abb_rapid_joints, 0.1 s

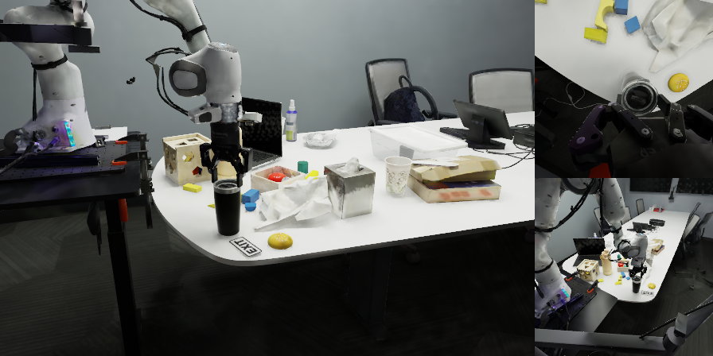R joints -39 31 1 -129 -2 161 91, 414 -323 146, 0 0 -100, 78 -62 0, 70. Camera 231 -1378 559, 25 90 -35, 96 -27 0
MoveAbsJ [-39.4,31.1,0.8,-129.5,-2.4,160.8,90.7], vmax, fine, tool0;
g_MoveTo 69.6;

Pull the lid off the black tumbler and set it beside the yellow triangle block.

MoveAbsJ [-38.9,32.7,0.3,-129.2,-2.7,163.2,91.2], vmax, fine, tool0;
g_MoveTo 57.7;
